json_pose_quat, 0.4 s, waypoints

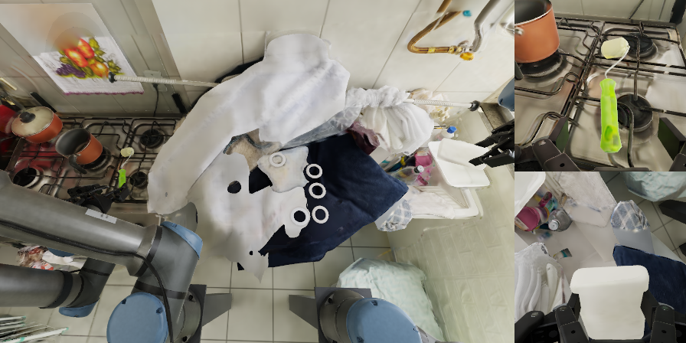R 421 -606 353, 13 18 -98, -83 56 0, 61. L 411 573 109, 80 16 -58, 20 -98 0, 88. Camera 68 -1 901, 47 2 -88, 2 -100 -1
{"right": {"position": [0.421, -0.606, 0.353], "rotation": [0.099, -0.464, 0.879, 0.051], "gripper": 0.061}, "left": {"position": [0.411, 0.573, 0.109], "rotation": [0.046, -0.883, -0.089, -0.458], "gripper": 0.088}}

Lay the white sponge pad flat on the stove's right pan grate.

{"right": {"position": [0.440, -0.423, 0.414], "rotation": [0.045, -0.609, 0.792, 0.017], "gripper": 0.021}}
